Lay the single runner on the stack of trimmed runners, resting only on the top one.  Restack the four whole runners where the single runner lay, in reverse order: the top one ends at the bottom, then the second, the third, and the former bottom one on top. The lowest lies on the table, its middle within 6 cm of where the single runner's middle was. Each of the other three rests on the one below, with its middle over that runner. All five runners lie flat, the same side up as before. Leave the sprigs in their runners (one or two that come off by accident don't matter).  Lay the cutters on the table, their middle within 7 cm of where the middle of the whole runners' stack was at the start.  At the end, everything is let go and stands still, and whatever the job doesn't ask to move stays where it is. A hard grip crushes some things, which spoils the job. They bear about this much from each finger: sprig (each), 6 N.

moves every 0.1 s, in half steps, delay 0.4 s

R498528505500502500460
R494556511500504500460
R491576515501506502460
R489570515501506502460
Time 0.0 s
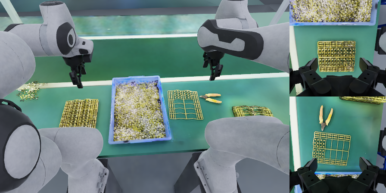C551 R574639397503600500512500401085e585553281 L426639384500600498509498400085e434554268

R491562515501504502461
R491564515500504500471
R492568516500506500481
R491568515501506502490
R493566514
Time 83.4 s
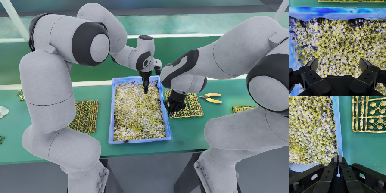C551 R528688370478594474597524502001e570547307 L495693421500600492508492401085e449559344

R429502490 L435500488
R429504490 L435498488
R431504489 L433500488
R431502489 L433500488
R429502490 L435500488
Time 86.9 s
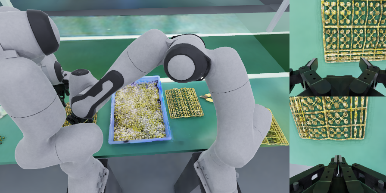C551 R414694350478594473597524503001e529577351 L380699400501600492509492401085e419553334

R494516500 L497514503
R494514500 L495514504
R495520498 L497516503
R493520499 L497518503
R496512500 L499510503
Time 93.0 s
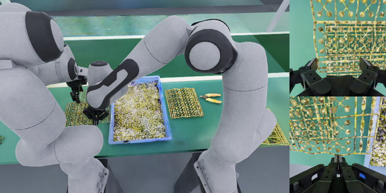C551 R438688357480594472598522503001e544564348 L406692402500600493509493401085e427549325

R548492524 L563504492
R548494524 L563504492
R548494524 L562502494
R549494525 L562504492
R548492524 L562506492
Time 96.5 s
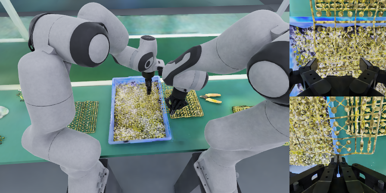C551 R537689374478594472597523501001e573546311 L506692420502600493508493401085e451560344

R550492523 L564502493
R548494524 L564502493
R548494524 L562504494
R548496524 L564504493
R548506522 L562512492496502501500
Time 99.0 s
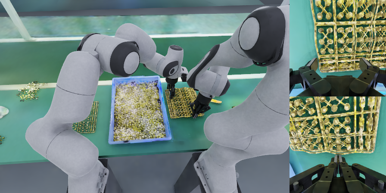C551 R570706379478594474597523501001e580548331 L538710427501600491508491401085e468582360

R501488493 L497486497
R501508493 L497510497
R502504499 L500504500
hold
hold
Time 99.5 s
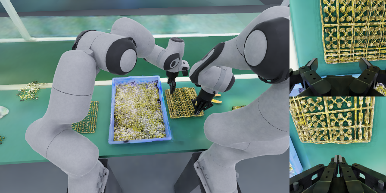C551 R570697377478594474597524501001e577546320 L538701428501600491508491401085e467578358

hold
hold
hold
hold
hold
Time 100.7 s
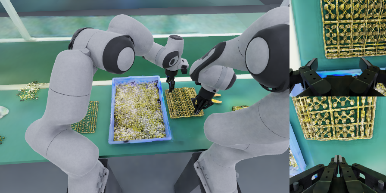C551 R567689377478594474597524502001e576546312 L534693428500600492508492401085e464574355

R429502490 L434498486
R429502490 L432500486
R429500490 L433500488
R429502490 L435500488
R429502490 L435500488
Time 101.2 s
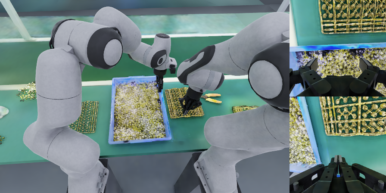C551 R549689373478594473597524502001e573546306 L515693424500600491508491401085e456565350

R427502491 L434500486
R427502491 L434500486
R429502490 L435500488502500499500
R429504490 L433500488
R427502491 L433498488
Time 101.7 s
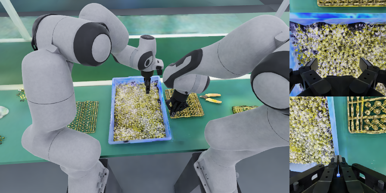C551 R531688370478594474597524502001e572547307 L497693421500600491508491401085e449560345

R427502491 L434498486
R429502490 L435500488
R428502488 L435502488
R428502488 L433500488
R429502490 L433498488
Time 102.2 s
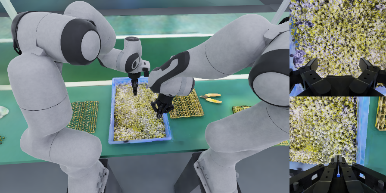C551 R513688367478594474597523502001e570547312 L479693418500600492508492401085e444555339

R429504490 L435498488
R427504491 L435500489
R428502488 L435500489502498499500
R429502490 L433500488
R428502488 L432500486
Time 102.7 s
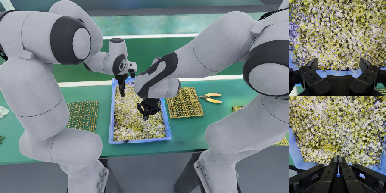C551 R495688364478594474597524502001e566548320 L461693414500600492508492401085e439553335

R428502488 L433500488
R429502490 L433500490
R429502490 L435498489
R426504489500498500499 L433500488
R428504488 L433500488
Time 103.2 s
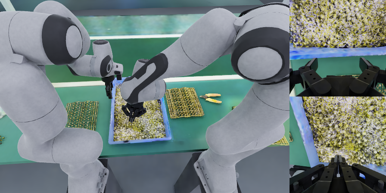C551 R477688361478594474597524502001e562550331 L443693411500600493509493401085e435551331

R427502491 L433500488
R429502490 L433498490
R428502488 L433498490
R428504488 L431500489
R429502490 L431500489
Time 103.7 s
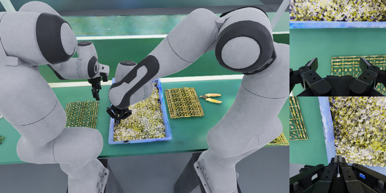C551 R459688358478594474597524503001e556555341 L425693408500600493509493401085e431550328

R429502490 L431500489
R428502488 L431500489
R428504488 L431500489
R428504488 L432500491
R428504488 L432502491
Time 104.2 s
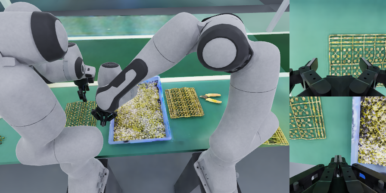C551 R441688355478594474597524503001e547561346 L408693405501600493509493401085e427550327

R428510488 L432508491
R428516488 L432514491
R459514495 L460512497
R471524497 L475522502
R477530496 L481530501
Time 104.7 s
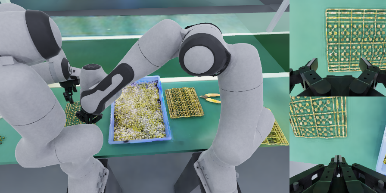C551 R423688352478594474597524503001e537569348 L390693401501600493509493401085e423550328

R467538492 L470538499
R478524494 L478522500
R492518501 L493514505
R498518501 L501518504
R495526498 L499524503
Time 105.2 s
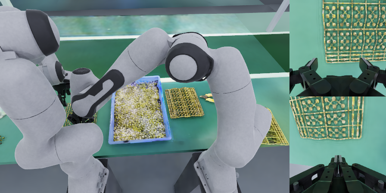C551 R415695350478594473597523503001e530576350 L381700400500600493509493401085e420553333

R492524497 L497522503
R492518497 L497514503
R495516498 L497514503
R495518498 L497518503
R495518498 L497518503
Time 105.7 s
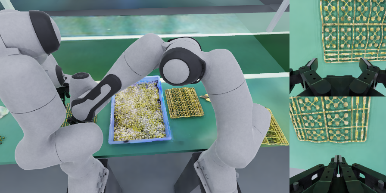C551 R414699350478594473597523503001e527580350 L380704400500600493509493401085e418555338

R495512498 L497510503
R495506498 L499504503
R495502498 L500500504
R497504497
R499504496
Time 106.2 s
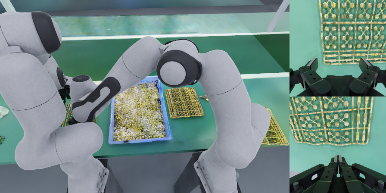C551 R413702350478594473597523503001e525582351 L379707400500600493509493401085e417556340

R499504498
R497504499
hold
hold
hold
hold
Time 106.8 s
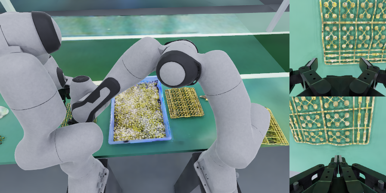C551 R413702350478594474597523503001e525582351 L379707400500600493509493401085e417557340

hold
R501518502 L501520497
R499538503 L502540495
R498540505 L500542494
R496528506 L499526496
R497504508 L500504496
R497500510 L503500492
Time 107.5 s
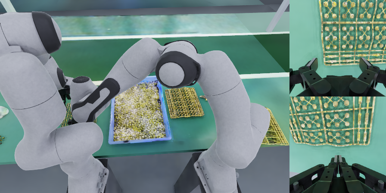C551 R413706350478594474597523502001e524583351 L380711399501600492509492401085e416558342

R497500510 L506500489
R496502510 L504498490
R496500510 L506498487
R494500513 L507498484
R494500513 L507498484
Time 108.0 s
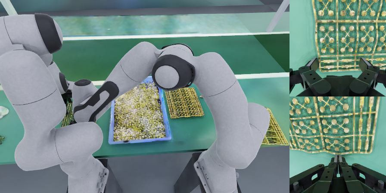C551 R412709352478594474597524502001e523587352 L380715398501600493509493401085e415560345

R494500513 L507500484
R494492513 L507494484
R494484513 L507486486
R494466513 L507470484
R497454514 L507460484
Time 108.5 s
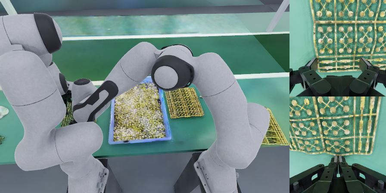C551 R412709353479594473597523503001e523587352 L380714398500600494509494401085e415559343

R498444512 L508452484
R500444511 L508450484
R498444512 L508448484
R498444512 L508448484
R498466512 L508470484
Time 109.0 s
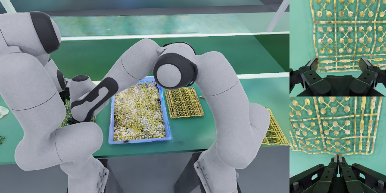C551 R412702353479594473597523503001e524583351 L379706398500600495509495401085e417555338

R498488512 L508494484
R498502512 L507510484
R495500515 L507506486
R495496515 L506502489
R495496515 L507502486
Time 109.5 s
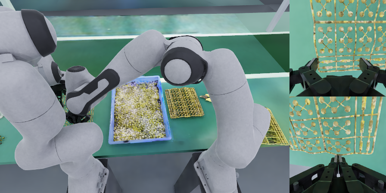C551 R412692353479594473597522503001e528578349 L380696397500600494509494401085e420551329

R494496513 L507502486
R494496513 L507504486
R494496513 L507504486
R494496513 L507504486
R494496513 L507504486
R494496513 L507504486
R494496513 L507504486
R511490517 L523496488
R525482520 L537488491
R539478521 L551484492
R536478520 L550486491
R538484519 L551492488
R541486522 L555492491
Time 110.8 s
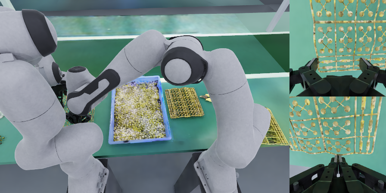C551 R415691353479594473597522503001e529576349 L383695398500600494509494401085e421551328

R546488524 L559496491
R546490523 L559500491
R548494522 L561504491
R548494524 L562502492
R549494525 L563502492
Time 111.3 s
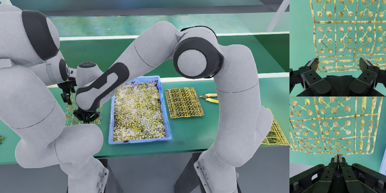C551 R426688355480594473598522503001e537569348 L394691400500600495509495401085e424549324

R548494524 L562502492
R548494522 L563504492
R548494524 L563504492
R548494524 L563504492
R548494524 L562502492
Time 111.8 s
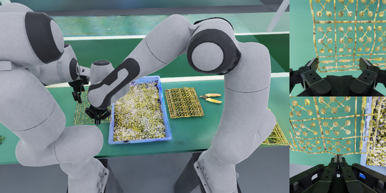C551 R440688358480594472598522503001e545562346 L408691403500600494509494401085e427549324

R548494524 L562502492
R548494524 L562502492
R548494524 L562504492
R546494524 L562504494
R546492524 L562506494
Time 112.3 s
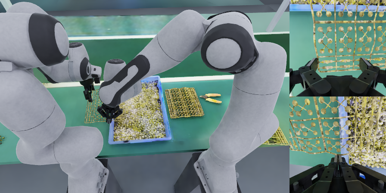C551 R454688360480594472598522503001e552557343 L423691405500600495509495401085e430549324

R546492524 L562506494
R548492522 L562504492
R548494524 L563504492
R548494524 L563504492
R546492524 L562506494
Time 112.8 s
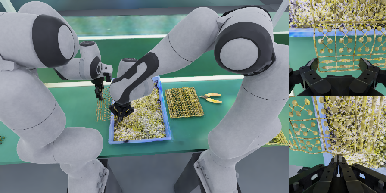C551 R468688363480594472597522503001e558553337 L437691408500600495509495401085e433549326

R546492524 L562506494
R546492524 L562504494
R548494524 L562504492
R546492524 L560504493
R546492524 L562504492
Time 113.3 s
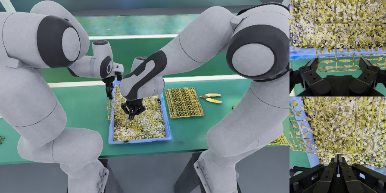C551 R483688365479594472597522503001e563550330 L451691410501600495509495401085e436550328

R548492524503504503499 L562504494
R548494524 L562504492
R546492524 L560504493
R546492524 L560504493
R546492524 L561504495
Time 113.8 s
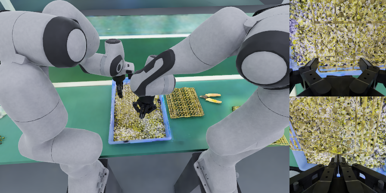C551 R497688367479594472597522502001e567548323 L465691413501600494509494401085e439551332

R546494524 L562504494
R546494524 L562504494
R546492524 L560502493
R548492524 L560504493
R548492524 L562504492
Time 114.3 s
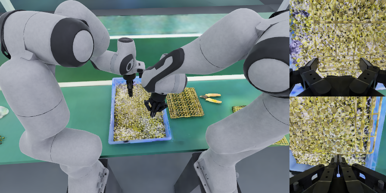C551 R511688370479594472597522502001e570547317 L479691415501600494509494401085e443554336

R548494524 L562504494
R546492524 L562502494498502501500
R546492524 L561502495
R548492524 L562502494
R548494524 L562504494
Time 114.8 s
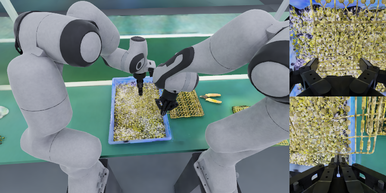C551 R525688372479594472597523501001e572546313 L494691417501600494509494401085e447556340

R548494524 L562502494
R548492524 L562502494
R548492524 L562502494
R548492524 L562504494
R548494524 L562504494
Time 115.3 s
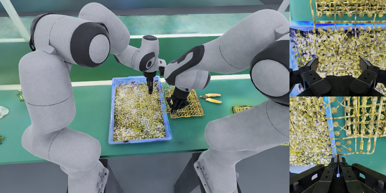C551 R539688375478594472597523501001e574546310 L507691420501600494508494401085e451560345

R548494524 L562502494
R548492524 L564500493
R548492524 L562500494
R548498524 L562508494
R546506524 L562514494
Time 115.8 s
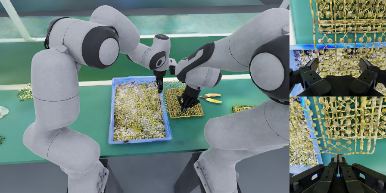C551 R553688377478594472597523501001e575546310 L522692422501600494508494401085e457565349

R539522521 L553530494
R532536521 L546538492
R516546519 L529548491
R506550519 L522552489
R496542517 L511546489
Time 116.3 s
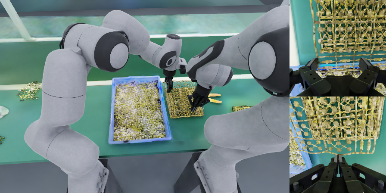C551 R566690379478594472597523501001e577546315 L535694425501600494508494401085e463572354

R493534516 L510538487
R493520516 L510524487
R493516516 L510518487
R493506516 L510508487
R493500516 L508502488
